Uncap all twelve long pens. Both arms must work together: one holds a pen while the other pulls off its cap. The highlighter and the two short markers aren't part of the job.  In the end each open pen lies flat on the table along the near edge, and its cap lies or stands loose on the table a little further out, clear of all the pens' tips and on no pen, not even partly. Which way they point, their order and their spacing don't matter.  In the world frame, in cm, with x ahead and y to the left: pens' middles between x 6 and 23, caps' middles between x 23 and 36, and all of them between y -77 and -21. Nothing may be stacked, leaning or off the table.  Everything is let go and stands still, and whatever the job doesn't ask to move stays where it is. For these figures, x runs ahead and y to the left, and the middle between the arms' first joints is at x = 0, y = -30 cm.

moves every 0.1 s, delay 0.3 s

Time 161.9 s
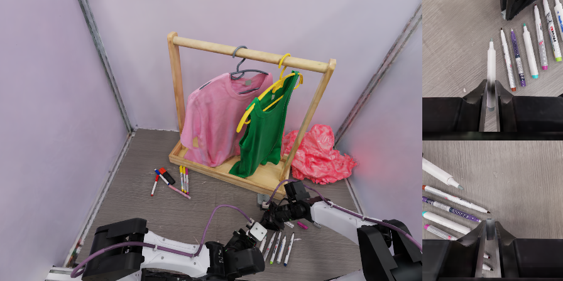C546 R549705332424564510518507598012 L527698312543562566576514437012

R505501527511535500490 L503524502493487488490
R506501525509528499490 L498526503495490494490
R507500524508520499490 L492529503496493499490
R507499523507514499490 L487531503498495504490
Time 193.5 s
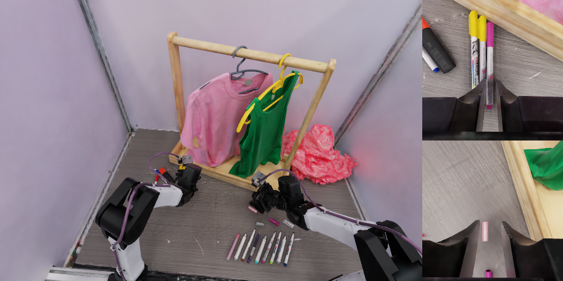C546 R543697355437554555562492578032 L474709382492563578599499512016

L498508494496500502500
L498508494496500502500
L498508494496500502500
L498508494496500502500
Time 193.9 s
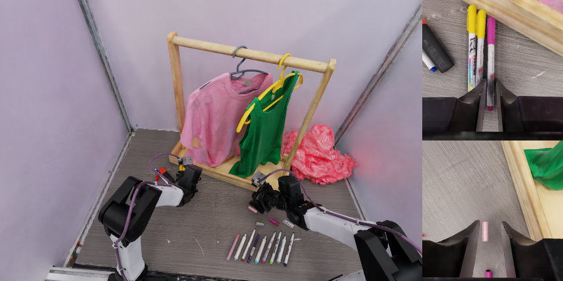C546 R543697355437554555562492578032 L474712381491564577599500512016

L498508494497500502484
L498508494497500501484
L497508493497500502491
L496508493497499502491
L496507493497500502491
L496492493500500500491
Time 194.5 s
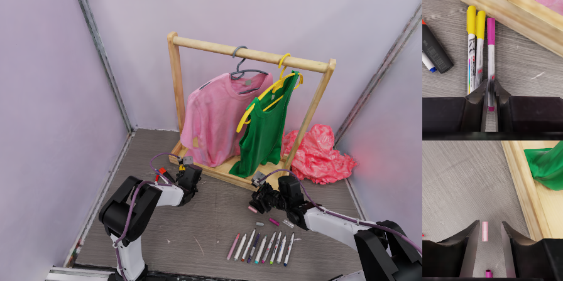C546 R543697355437554555562492578032 L474712382491564576599500512009

L495477492504500498491
L496471491505500497491
L496458489509500495491
L499444493515500492491
L503444499517500491491
L514450493514505494491
L524462484510511499491
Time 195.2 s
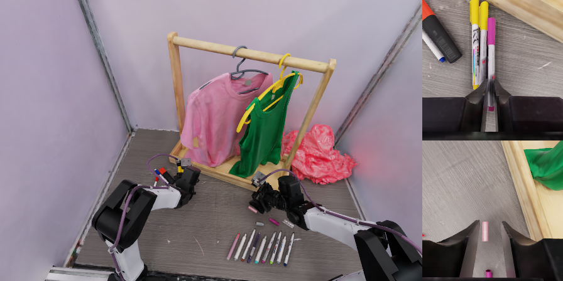C546 R543697355437554555562492578032 L472709377490566575599502512009

L526473479507512502491
R499499495499493500500 L528477476506514505491
R499497490498486499500 L529476479507515506491
R498497488498483499500 L526475484508513505491
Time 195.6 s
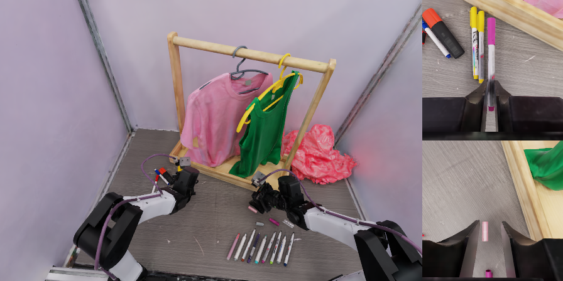C546 R543697355437554555562492578032 L475701372496562579600499506009

R498496484497479499500 L528476482508514505491
R497499479497476499500 L529476481508515505491
R496501478496478499500 L526477484508513504491
R496503476496476499500 L529477482509514504491
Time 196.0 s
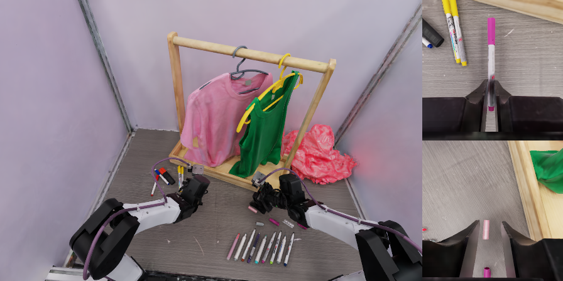C546 R543696354433555549555492583032 L484701363504564577599507489009

R496505474495474499500 L530476481510515504491
R497505476495477499500 L527475485510513502491
R497505474494476499500 L529475482510514502491
R497505471494475499500 L529475481510514503491
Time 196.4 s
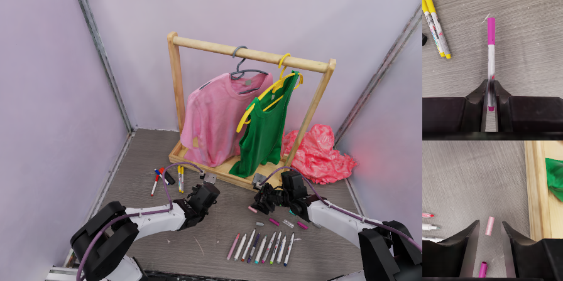C546 R543695351426557536539492592032 L491701354510566575595516473009

R497504474494477500500 L526474485510512501491
R498504472494476500500 L530474480511515501491
R498504469494475500500 L530474481511515501491
R497503472494478501500 L528473484511513499491
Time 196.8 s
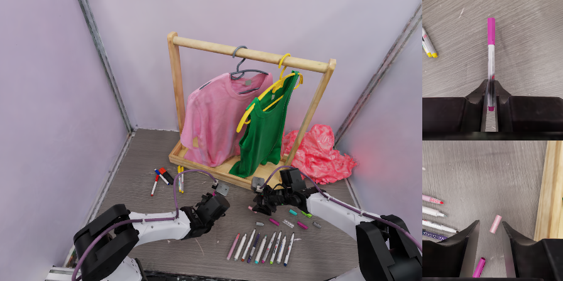C546 R542696347423560520520493598032 L498702345517566573587525457009

R497502470494477501500 L531475479511514499491
R497502468493476500500 L530475478511514499491
R496501471493479501500 L527476482511512499491
R495501470493478501500 L529477478511514499491
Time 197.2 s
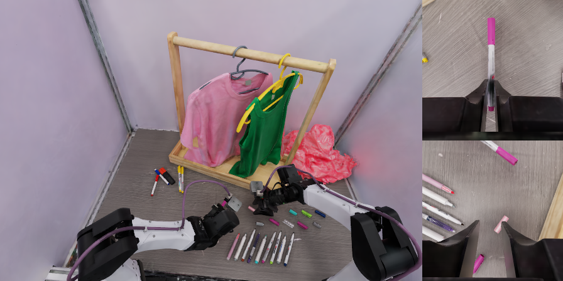C546 R542697344422563504500494600032 L505702336524566571576533444009

R495500469492478501500 L526478480510512498491
R494499469492479501500 L526479480510512498491
R494498473493484502500 L522479487508508496491
R495498473492486501500 L520479491508506495491
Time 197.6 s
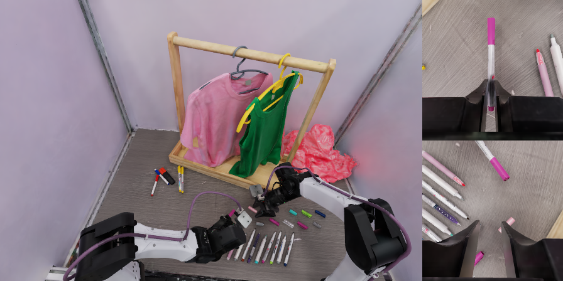C546 R543697341425565490483495598032 L510701327531565570564540434009

R495498476493488501500 L519479493508505494491
R494498479493488501500 L520478491508506494491
R495499479493490501500 L521479491507506493491
R497500480493491500500 L519479494507504493491
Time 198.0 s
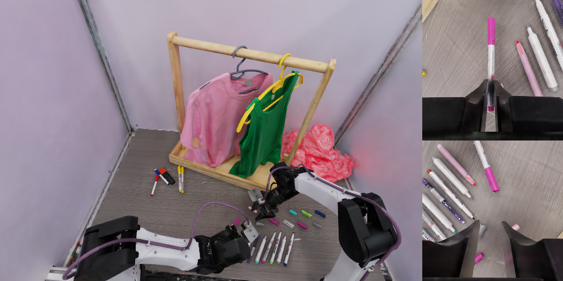C546 R542697338428566479468495595032 L513701321535564568554546429009

R497499481493492500500 L518479496506503492491
R498499482493493500500 L518479496506503492491
R498500482493493499500 L519479496506503492491
R499500482493493499500 L519479496505503492491
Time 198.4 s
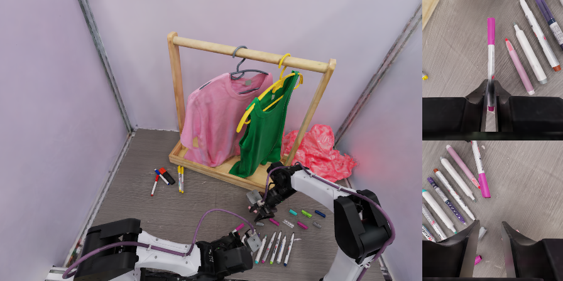C546 R541697336430566473461495592032 L514701317538563568547550427009

R499500484493495499500 L518479498505502491491
R500500485493496499500 L517478501504500490491
R501500485493497499500 L517477502504499489491
R501500486493498499500 L517477503504499489491
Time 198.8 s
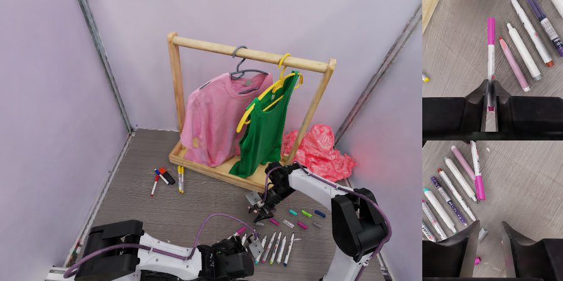C546 R540697335431566470456495590032 L515702315539563567543552426009

R500500486493498499500 L517477503504499489491
R500500487494498499500 L517477502504499489491
R500499490495499500500 L517478502503499489491
R500499494497500500500 L516480502502500490491
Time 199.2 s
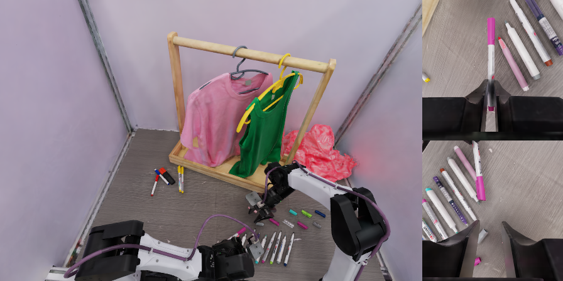C546 R540697334432566468455497589032 L515702315539563567543553426009

R500499498 L512484502501500492491
L506489501501500495491
L502495501
hold
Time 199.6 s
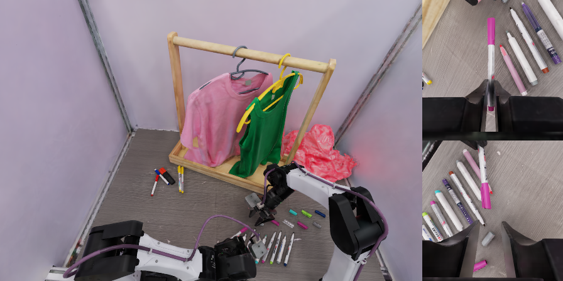C546 R540697332433565464453501588032 L518698315542559569546552428009

L499502500
L498503500
L498503499
L498503500
